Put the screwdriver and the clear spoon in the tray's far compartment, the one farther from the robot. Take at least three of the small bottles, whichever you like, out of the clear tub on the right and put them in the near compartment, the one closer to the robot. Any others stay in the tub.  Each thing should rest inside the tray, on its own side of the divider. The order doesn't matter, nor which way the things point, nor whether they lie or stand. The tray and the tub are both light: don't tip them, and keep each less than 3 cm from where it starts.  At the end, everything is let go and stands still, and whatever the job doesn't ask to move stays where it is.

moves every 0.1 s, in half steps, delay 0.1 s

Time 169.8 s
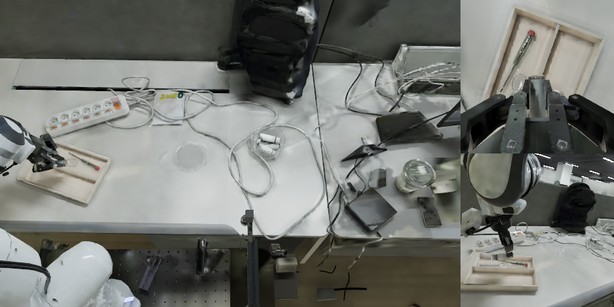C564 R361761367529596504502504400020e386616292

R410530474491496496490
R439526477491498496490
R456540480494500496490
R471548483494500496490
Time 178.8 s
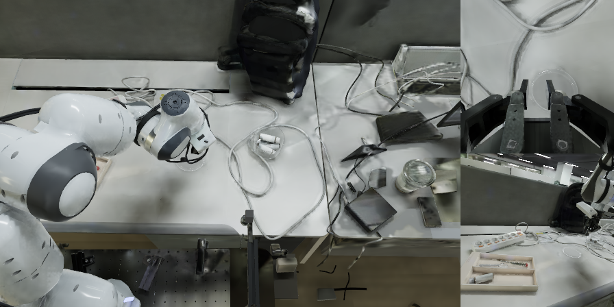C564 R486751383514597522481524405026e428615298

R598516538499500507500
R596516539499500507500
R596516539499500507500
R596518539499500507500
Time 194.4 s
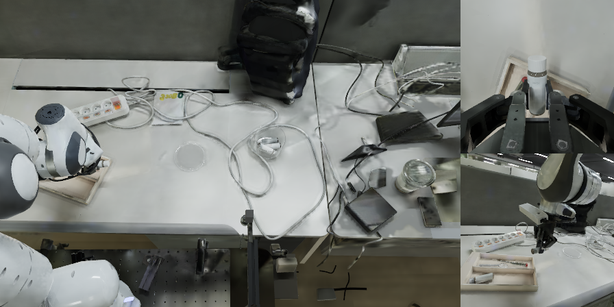C564 R391759364497600505508505400022e407608287

R403506495496494500490
R402508498494494501490
R399510500494496501490
R399512504494496501490
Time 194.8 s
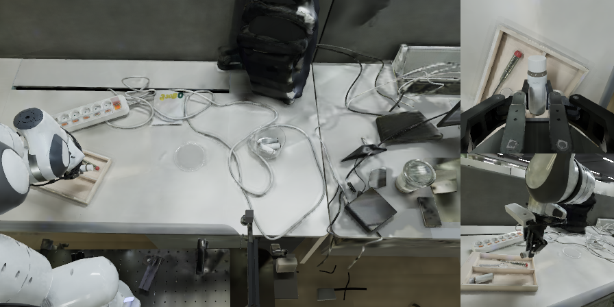C564 R378760360496600504511505401022e403608286

R399516504492494502490
R397518505491494500490
R402532505491494500490
R407546507491496500490
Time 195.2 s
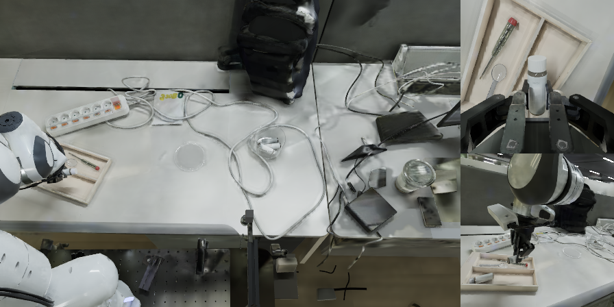C564 R364761357495600503514503401022e399610288

R429564509493498499490
R447572516
R462572522
R472554528
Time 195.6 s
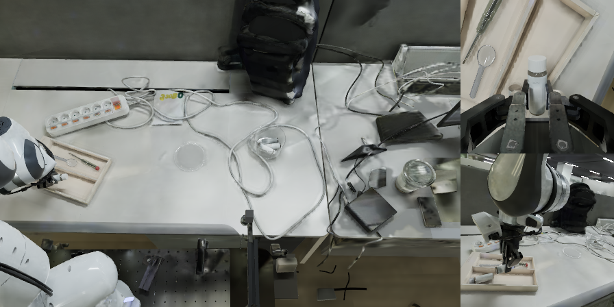C564 R356767354496600500516500401022e395613292

R477546530
R479538529
R480536528
R482532527
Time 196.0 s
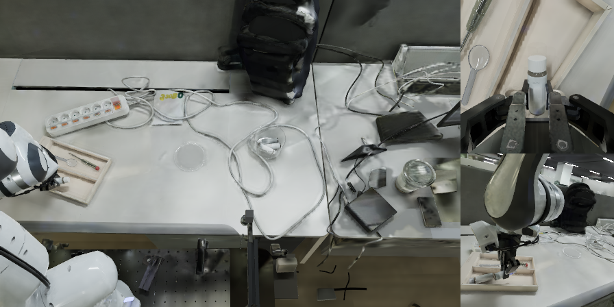C564 R355774354496600499516499401022e392617298

R482530527
R482530527
R481530525
R483530524
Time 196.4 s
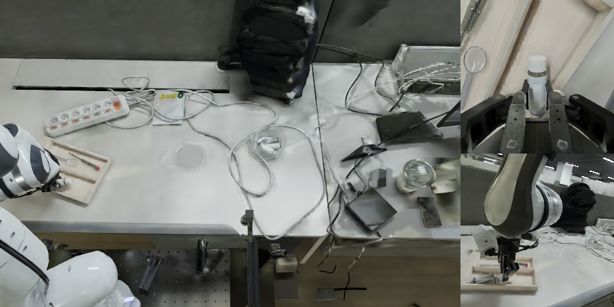C564 R355777354496600499515499401022e390619300

R483526524
R483520524
R482514527
R482510527
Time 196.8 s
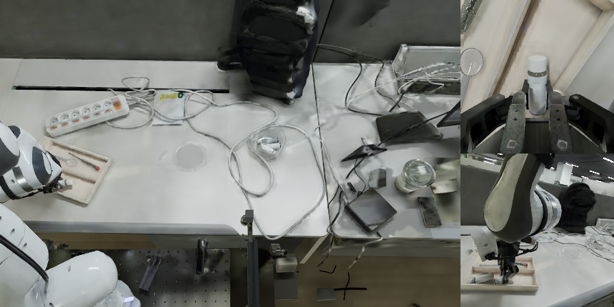C564 R355780354496600499515499401022e389621302

R483508524
R486508521
R491508513
R496506506
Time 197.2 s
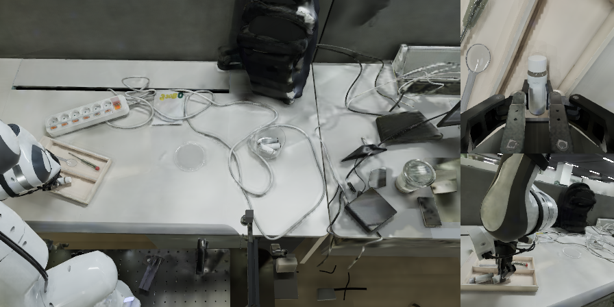C564 R353780357496600500515500401022e389622303

hold
R502500499500500500514
R503496496500500500509
R504496498500500500509
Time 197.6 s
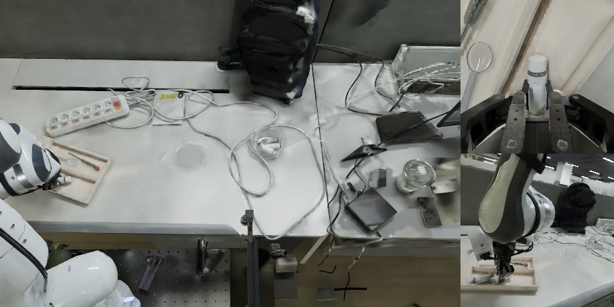C564 R352782358496600499515500401026e388623304

R504496498
R503496496
R503496496
R503496496
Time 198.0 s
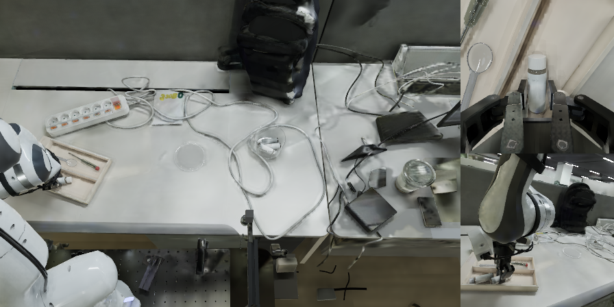C564 R352782358496600499515500401030e388623304

R503496496
R503496496
R503496496
R503496496
R503496496
R503496496
R503498496
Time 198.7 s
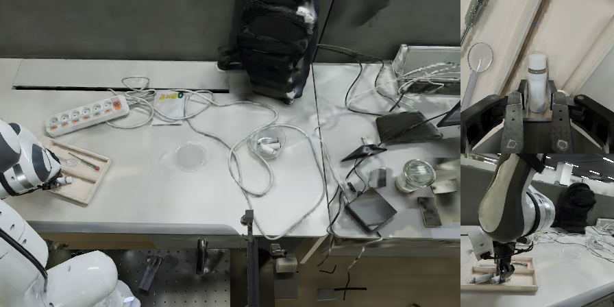C564 R352781358496600500515500401030e388623304

hold
hold
hold
hold
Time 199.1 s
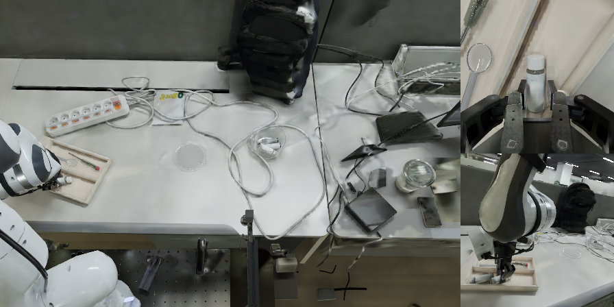C564 R353781358496600500515500401030e388622304

hold
R498474501
R498450501498502501500
R500404500496504500500
R503368496493504499500
R529368499495504498507
R552382501495506498507
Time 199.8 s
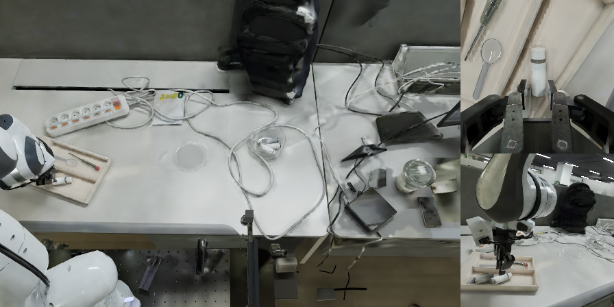C564 R352772359495600498514499401030e391618299

R580424502495506498505
R597460505495506498500
R606486509495504498500
R607498513495504498500
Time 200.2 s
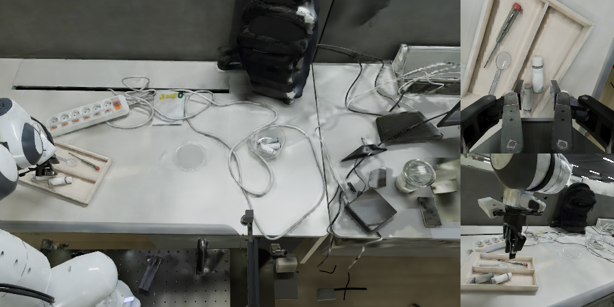C564 R362757360496600497511498401038e399610288

R604500515495504498500
R600496516495504498500
R598494516496504500500
R598492516496504500500
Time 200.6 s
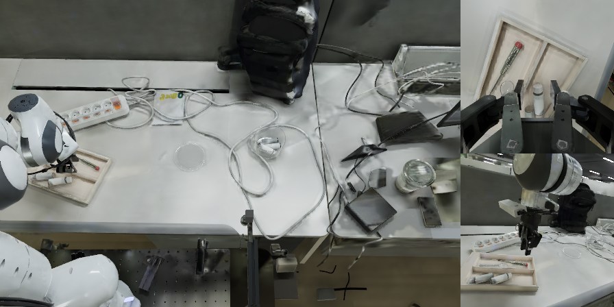C564 R377757362496600495509496401038e403609287

R598492517494504501500
R600492516493504499500
R599492519495504498500
R599492522495504498500
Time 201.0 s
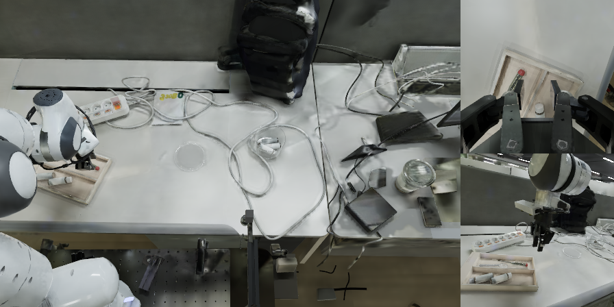C564 R391756364496600493507494400038e407608287

R599494524
R600494525495502498500
R601494527495502498500
R602494529495504498500
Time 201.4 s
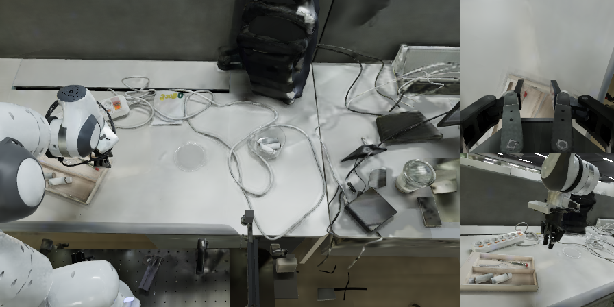C564 R405756366496600492505493400038e410608287

R603496531495504498500
R604498532492502497500
R607502533492502497500
R608504535492502497500
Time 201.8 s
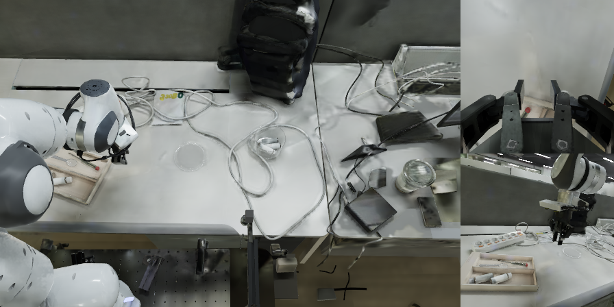C564 R419754368495600491503492400038e413608288

R609508534491502496500
R609510534491502496500
R611510533491502496500
R612510535491502496500
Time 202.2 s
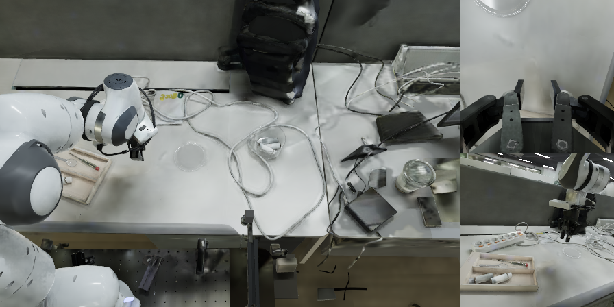C564 R433753371495599490501490401038e416610291

R614510534491502496489
R616512533491504496489
R616512533491504496491
R616514533491502496500
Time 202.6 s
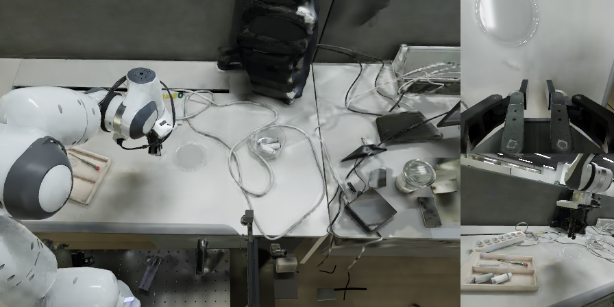C564 R445752374495599489499489401026e418611295

R616514533491502496500
R615514532492502497500
R615516532490504498500
R615516532490504498500
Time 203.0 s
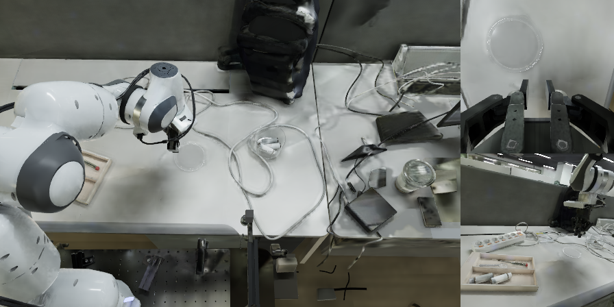C564 R460751377496599487497487401026e422614299

R616516533490504498500
R616518533492504497500
R616518533492504497500
R615520532491504500500
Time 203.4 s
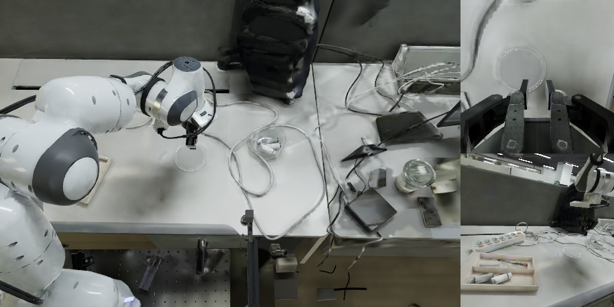C564 R476751380497599485495485401026e426619305

R615520532491504500500
R615520532491504500500
R616522531490504498500
R616522531490504498500
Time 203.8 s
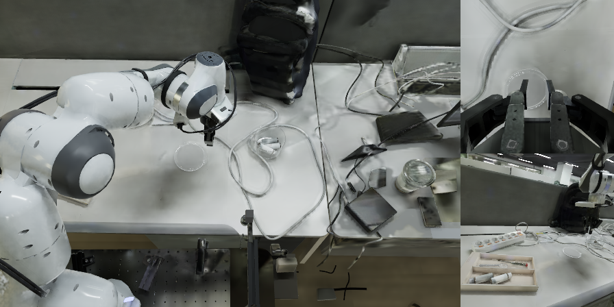C564 R488750382496599484493484402026e431623310

R616524531491504500500
R616524531491504500500
R618524530491504500500
R620526529491504500500
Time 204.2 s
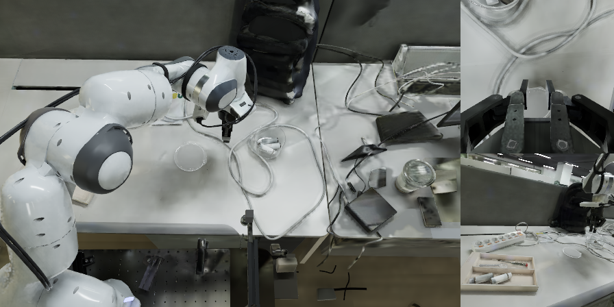C564 R504750385496598482491482402026e437631315

R620526529491504500500
R620528529493504499500
R622528528493504499500
R622530528493506499500
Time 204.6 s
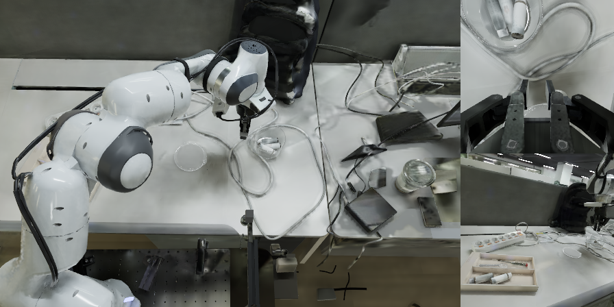C564 R519749388496598480490480403026e445640319

R616542524491504500500
R610554523493504499500
R587574516493502499500
R565588509
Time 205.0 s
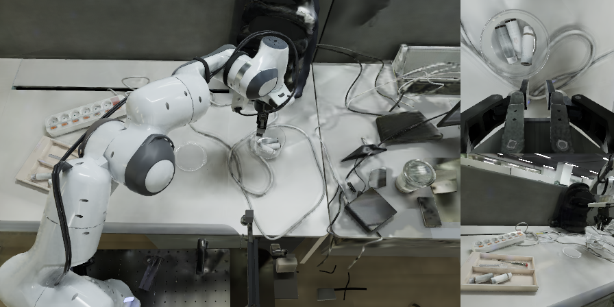C564 R532750391496597478488478403026e453652322

R543578505
R528572502
R521564496
R517558494
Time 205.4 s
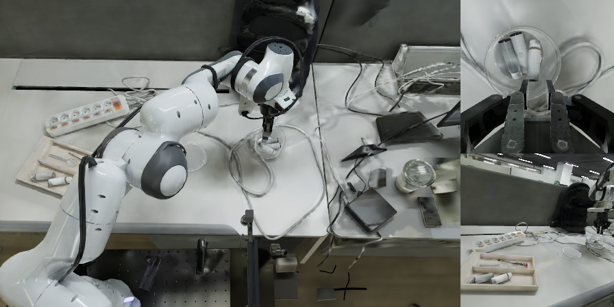C564 R536758392497597476488476404026e458663324

R519552493
R520550495
R522550495
R522550495
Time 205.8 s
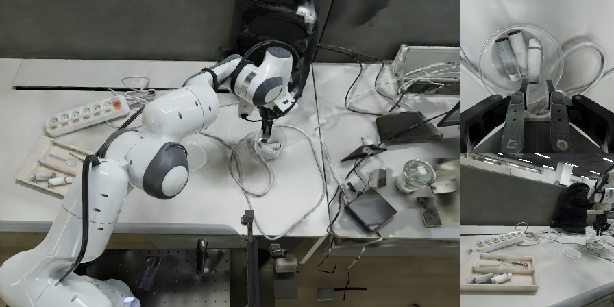C564 R536761391496597475489475404026e458665324

R523552497
R523552497
R523550497
R523544497
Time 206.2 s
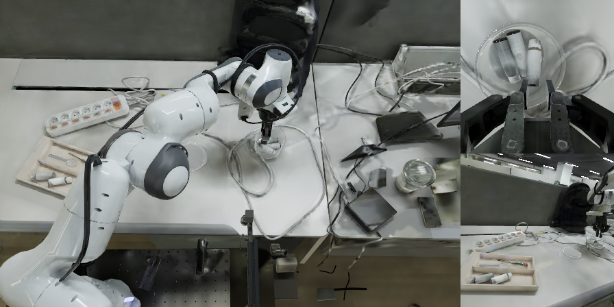C564 R536764391496597475489474404026e458666324

R522538500
R522534500
R522532500
R522532500
